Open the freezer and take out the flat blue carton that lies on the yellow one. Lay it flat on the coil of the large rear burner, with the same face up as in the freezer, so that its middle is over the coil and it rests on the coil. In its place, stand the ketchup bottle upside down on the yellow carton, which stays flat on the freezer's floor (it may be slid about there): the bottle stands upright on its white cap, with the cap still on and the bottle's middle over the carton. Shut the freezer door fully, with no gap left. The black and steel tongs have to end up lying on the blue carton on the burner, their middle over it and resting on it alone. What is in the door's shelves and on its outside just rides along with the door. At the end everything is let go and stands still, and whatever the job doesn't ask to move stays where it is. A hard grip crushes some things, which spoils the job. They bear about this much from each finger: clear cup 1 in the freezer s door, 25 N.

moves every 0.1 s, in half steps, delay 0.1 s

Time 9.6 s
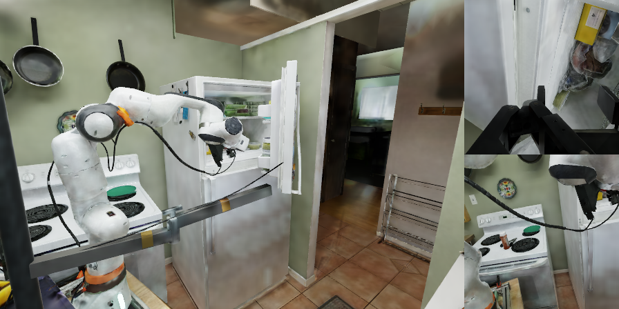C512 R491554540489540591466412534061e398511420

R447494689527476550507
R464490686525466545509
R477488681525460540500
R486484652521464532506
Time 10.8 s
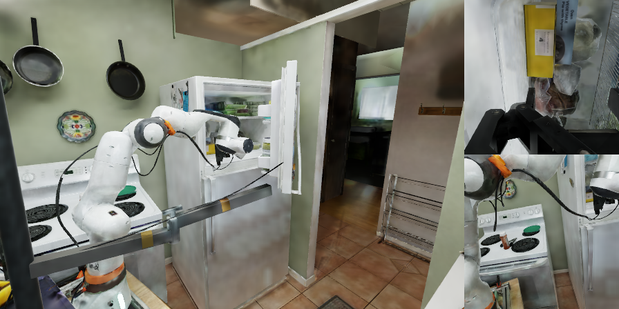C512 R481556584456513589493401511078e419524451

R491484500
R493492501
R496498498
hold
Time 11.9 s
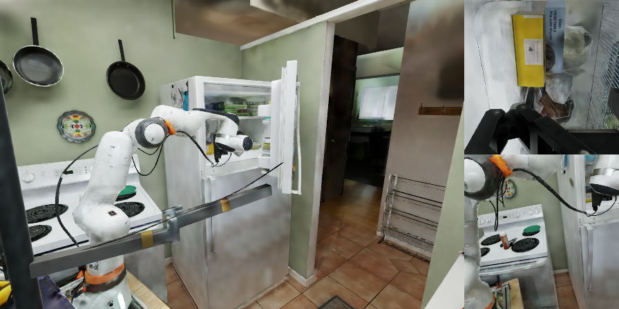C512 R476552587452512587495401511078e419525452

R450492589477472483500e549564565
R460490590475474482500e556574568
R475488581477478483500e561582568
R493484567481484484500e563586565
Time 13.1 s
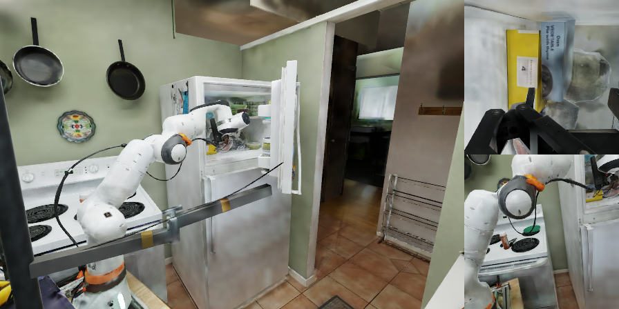C512 R466543605440534573479406526078e431541466

R499508506
R499506506
R497504507
R496502505
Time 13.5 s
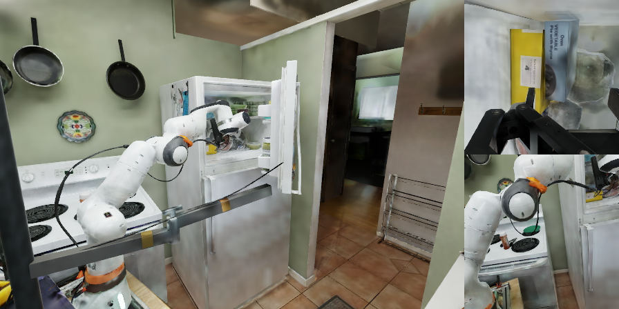C512 R466544606440536572478407528078e432543467

R496502503
hold
hold
hold
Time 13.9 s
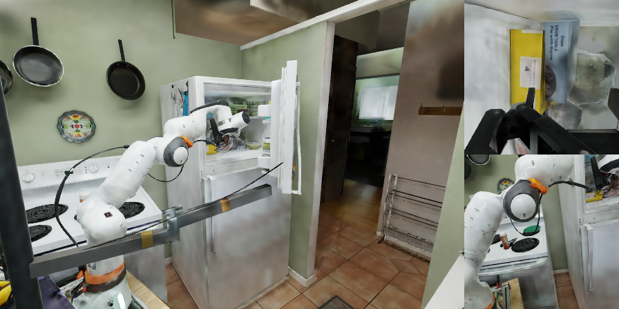C512 R466545606440536571477407528078e432544468

hold
R503500499492506516492
R502502501487510533492
R501502503480514552486
R502500505477516564492
R503502504475516572486
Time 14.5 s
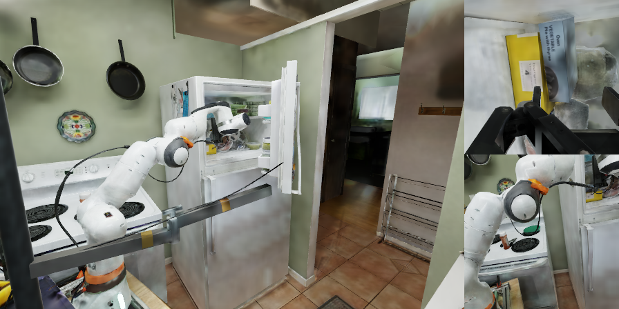C512 R466545607439533572493407536064e433544468

R501500503476516575492
R497498501475516577485
R497496501475516577491
R497494501473518576485
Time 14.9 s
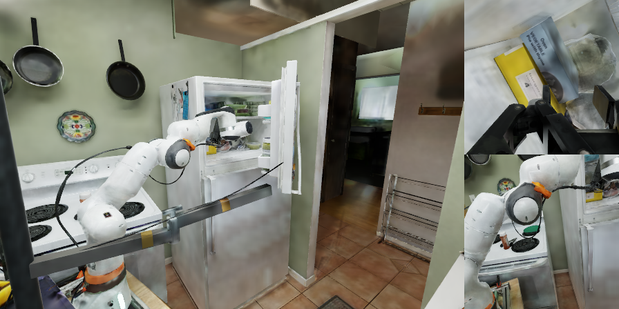C512 R467546608435521573527416548047e434546468

R496494503473520576491
R489502504468518573486
R481510502463514571492
R466522502454506565490
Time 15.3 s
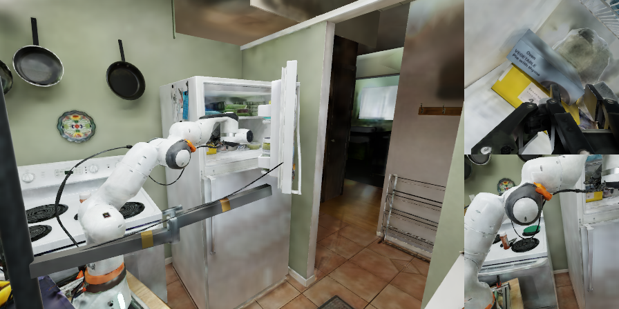C512 R466547609435509575556440556030e434545467

R455532501449500562495
R448540502444494558492
R440546501443488555495
R437552502442484553492
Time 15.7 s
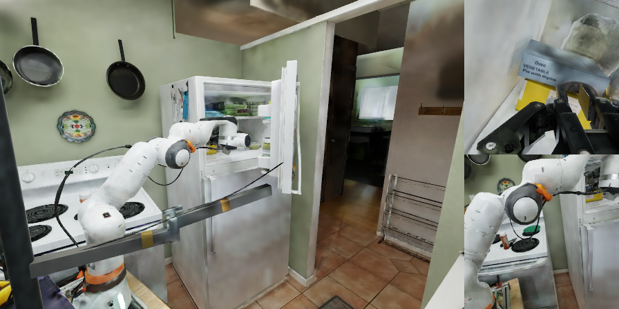C512 R461551610432508572569475568019e434545468

R438556504442484553495
R442556506442482553491
R445554510444482553495
R447550510445482552492
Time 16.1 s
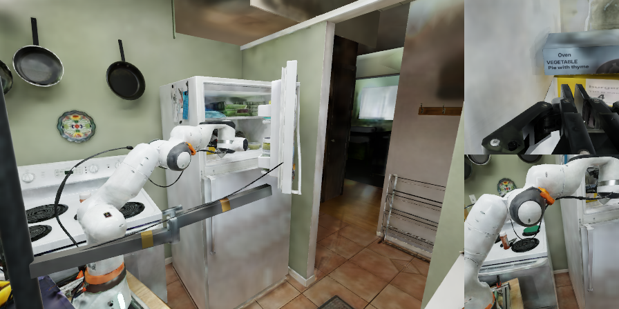C512 R452560611424510564564514575009e434548470

R451548510448482551495
R455540512456484543493
R458530514463484536500
R454518518476486524500
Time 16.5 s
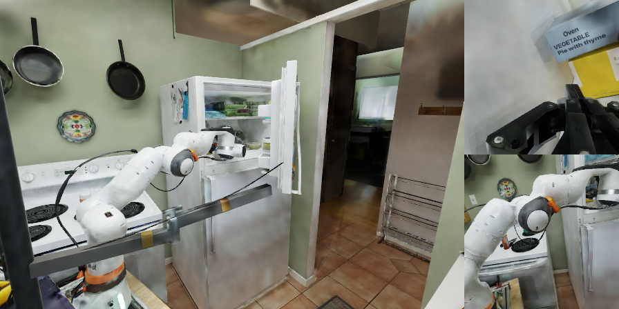C512 R444568612417507555551547572001e435556475

R450506523486486516500
R445500527494486508500
R443496528498486504500
R444496529501486503500
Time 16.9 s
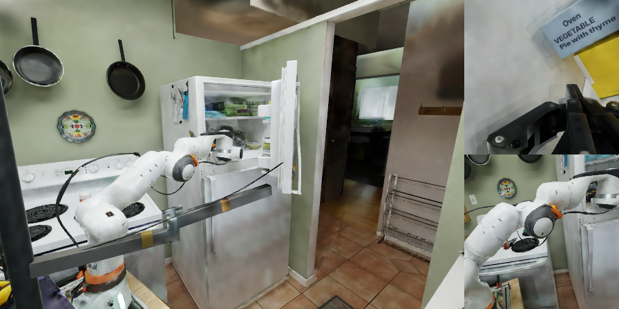C512 R436571614413505548542557571000e434562479

R447498528501488503500
R467498520501492503500
R485498513503496504500
R505494513503502504500
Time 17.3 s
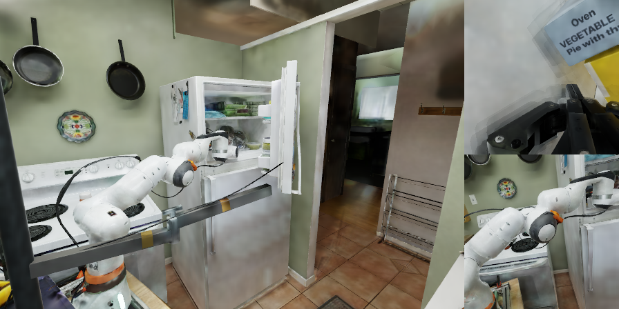C512 R428571618410505543538558572000e432570484

R518492517503506504500
R524490520501510503500
R528492524501514503500e502508501
R532492526501516503500
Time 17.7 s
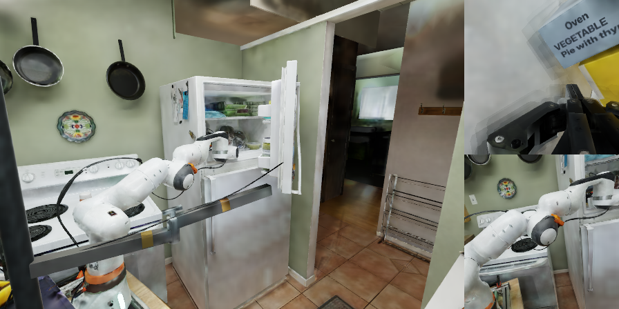C512 R430571620411505544539557572000e432573485

R536492526501518503500
R540490523503522504500
R544490525503526504500
R544490523503530504500
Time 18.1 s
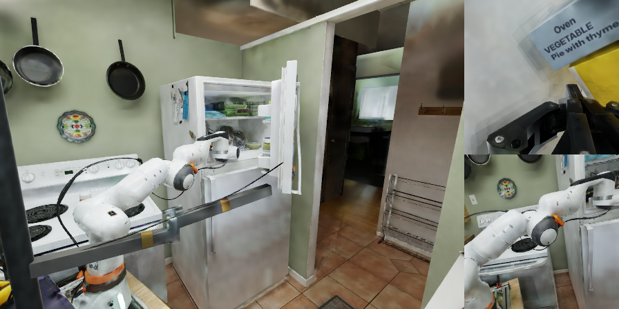C512 R433572622413505549543558570000e433573484

R540490519504530502500
R527492513504524502500
R512492503502516501500
R495494482504510502500
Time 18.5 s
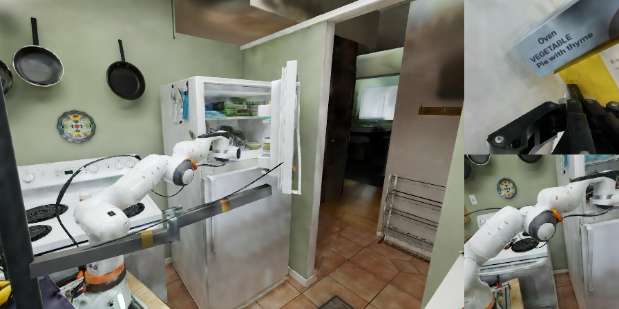C512 R439571625419505558550558565000e433566482

R485496466504508502500
R508494451504510502500
R533490438504512502500
R559486430505514498500
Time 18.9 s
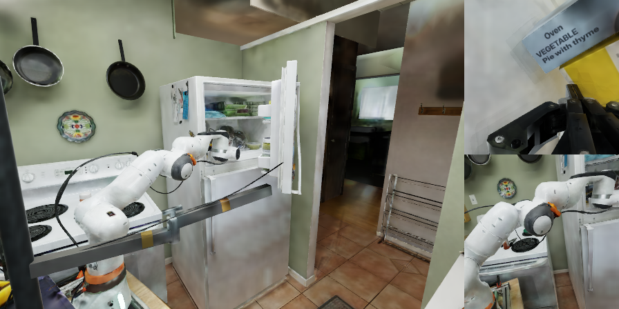C512 R439571622419505559550558564000e433560479

R571482427509516495500
R561472440522514482514
R545462455533512471507
R532450469546512458511
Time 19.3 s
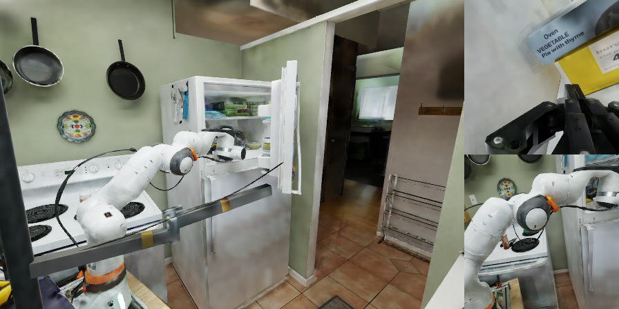C512 R450568614423506564557552564007e435552473

R528444478554512450500
R533440482559514444515
R538440485560516442509
R543442487561518440515
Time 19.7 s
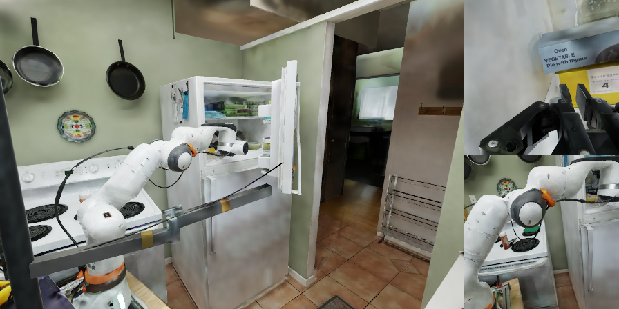C512 R456560611427507568568519571018e434548469

R543442487561518440507
R543446487562516438514
R542448486562514438507
R533458487558508437513
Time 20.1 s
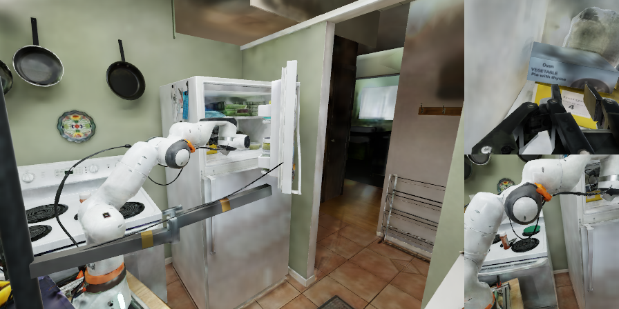C512 R462551610433507574571477567034e434544467

R528464487555504435507
R519474487548498430511
R512482488544492425506
R506490487540488424513
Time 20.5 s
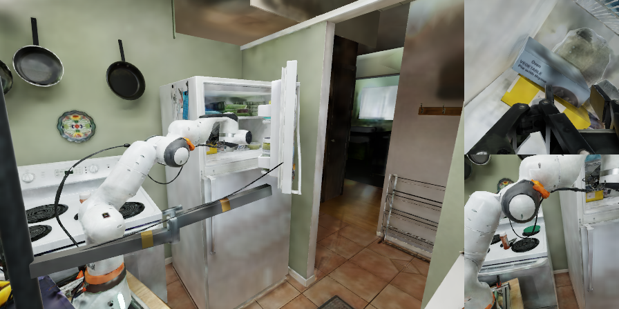C512 R466546608435509576557440556047e434543465

R501494487536484422508
R499498488537480420513
R498500490535480419507
R500500491536478422511
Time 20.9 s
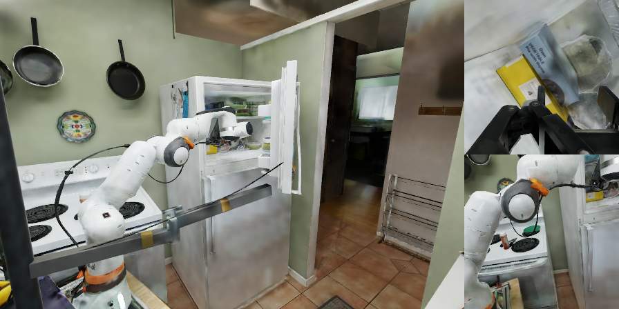C512 R467544606436521574525415546062e433543466

R500502491536478424506
R499502493530482435507
R501504494525484446500
R498502495517490464500
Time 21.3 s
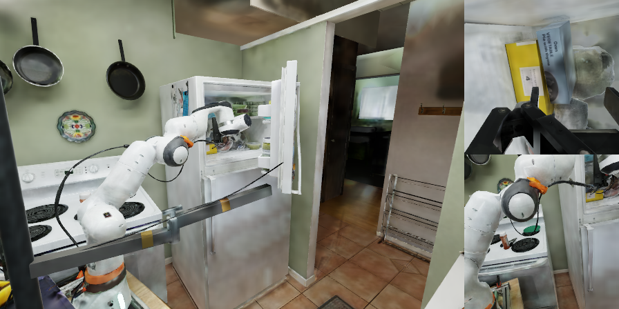C512 R467544605439532572490406534072e433543466

R500500496510494478500
R500500496506496487500
R500500496506498492500
R500500496506498492500
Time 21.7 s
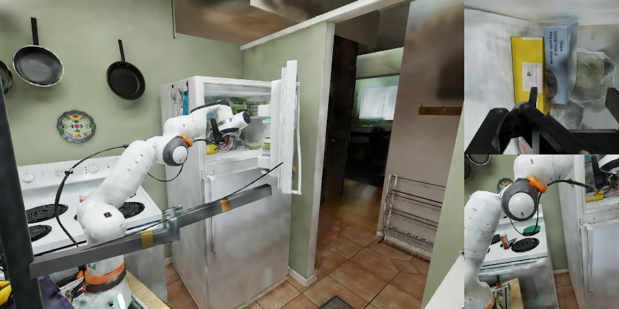C512 R467544605440535571480407530073e432543467

R498500495505498494500
R497500496
R497500496
R497500496
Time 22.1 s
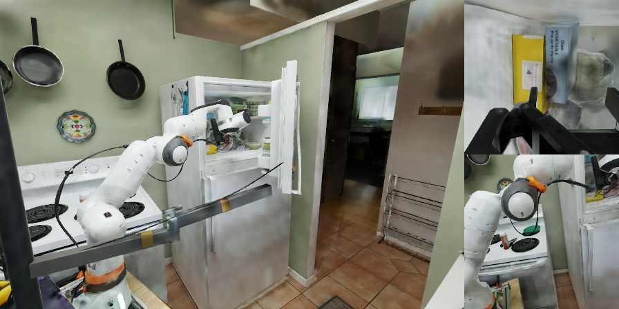C512 R467544605440536572477407527073e432542466

R497502496
hold
hold
hold
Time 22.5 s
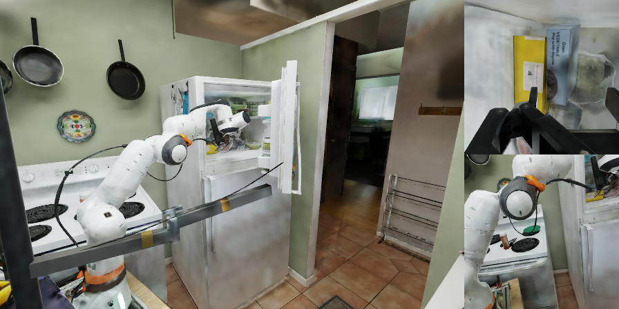C512 R466545604440536571476407528073e432541466

R501496503
R503496504
R502496505
R503498504
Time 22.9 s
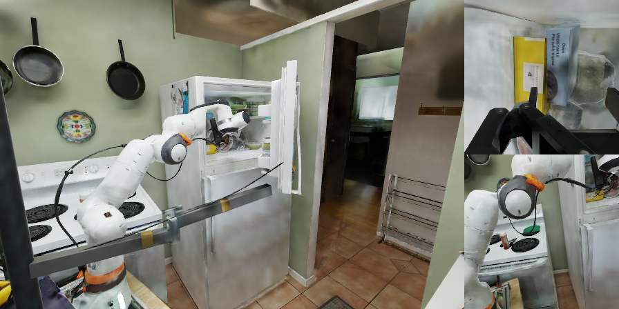C512 R466544604440536571477407528073e431541466

hold
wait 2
R471512515507492508500
R443526527514484518500
R415542540520476527500
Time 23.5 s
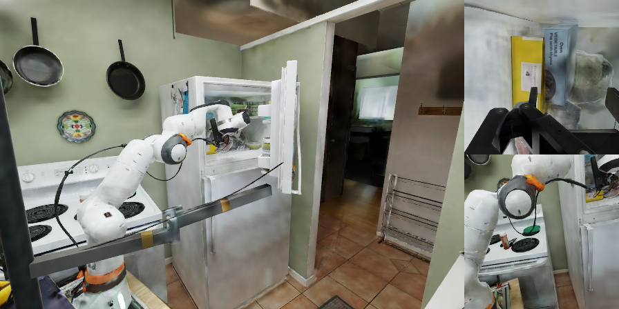C512 R465544605439533572478406526073e431541466

R398552547524472533500
R393556549528468535500
R392554547530466536500
R401542542527468532500
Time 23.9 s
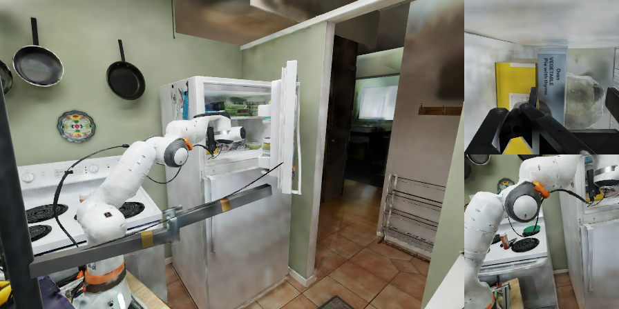C512 R450552612427515566491401513073e431545469

R411532540524470529500
R425514538518476519500
R435500536512478512500
R453490529508482506500
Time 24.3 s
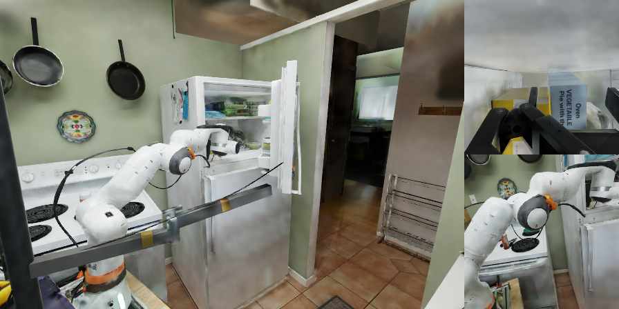C512 R436559619419500558503400503073e432553476

R466484522507484503500
R484490515503488504500
R499494511501490503500
R507496503499492502500
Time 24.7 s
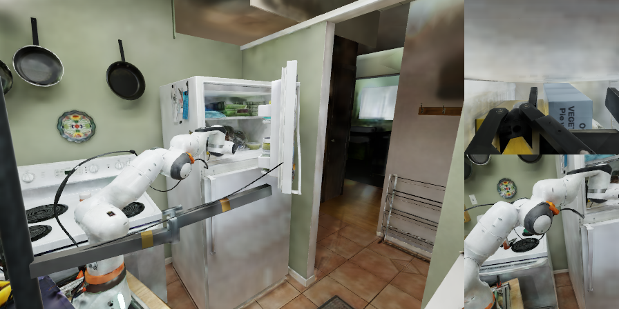C512 R429558623416497554504400500073e431560481

R512498499497492501500
R509502495497492501460
R505502494496492500460
R502502492496494500460
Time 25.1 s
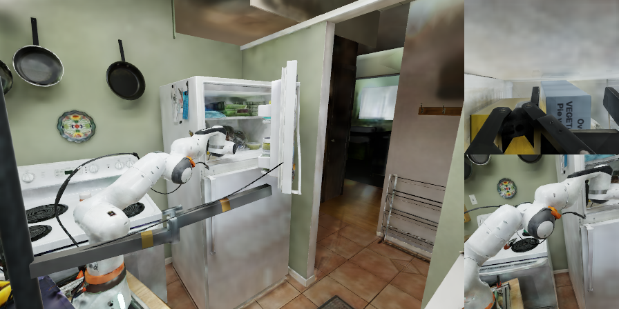C512 R430557625416495554504400498065e431565483

R502504492496494500460
R503500493498494499460e503528508
R503498493500496500460
R507498490500496500460e505520504
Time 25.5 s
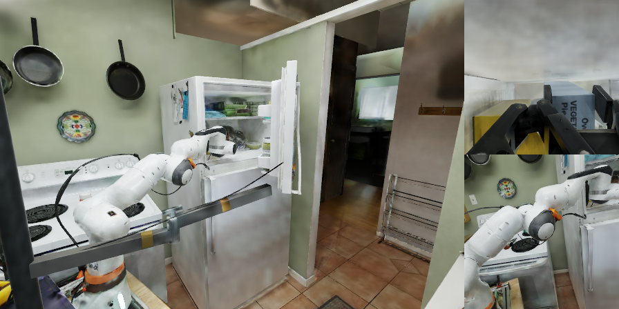C512 R429558625415496553505400500047e431567484

R510498489500498500460
R525498481
R537498473500502500490
R553496458500506500490e519440458
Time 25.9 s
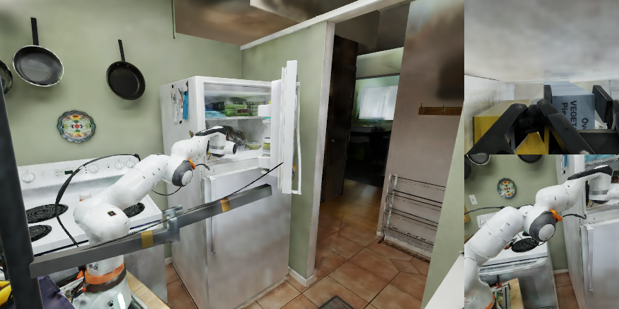C512 R430558624415496553505400500047e431567483

R565496446500508500490
R556496451501508498490
R543494460501506498490
R524494472
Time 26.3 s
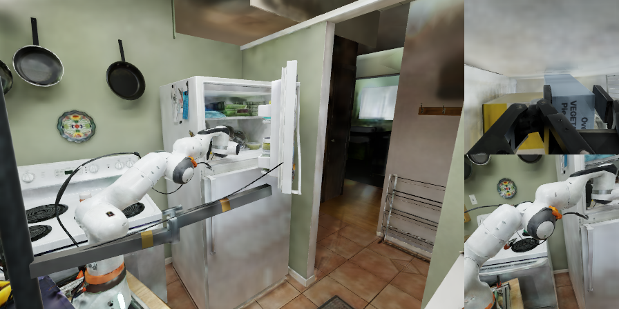C512 R436558621416496554505400501048e433563480

R513492482
R510492483503504499520
R512492484503504499520
R511492485503504499520
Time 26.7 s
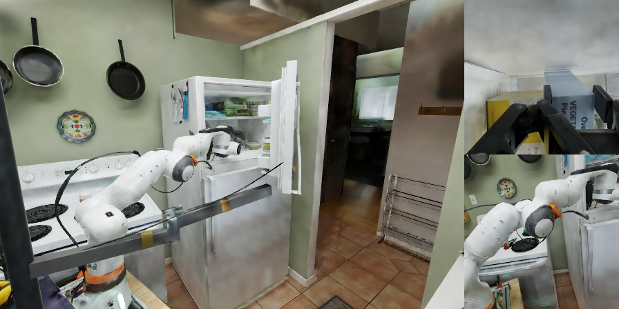C512 R437559619416497555505400501051e434561479

R507494490503502499513
R500494496502502501505
R494494499
R494494499
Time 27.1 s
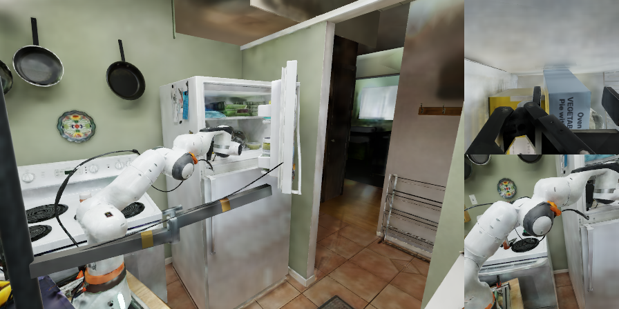C512 R439558617417497556505400501068e434558477

R497494501
R499496502
R503498504
R503500504
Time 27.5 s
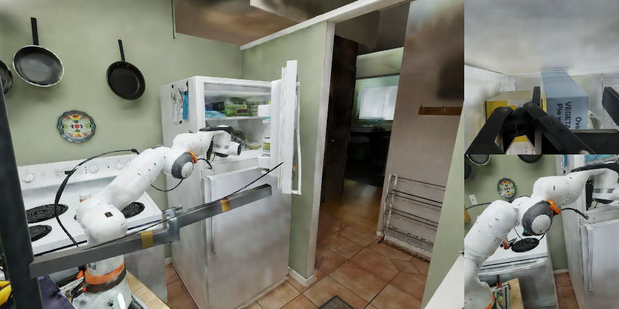C512 R438558617417496555505400500068e434557476

R505500504
R503500504
hold
hold
hold
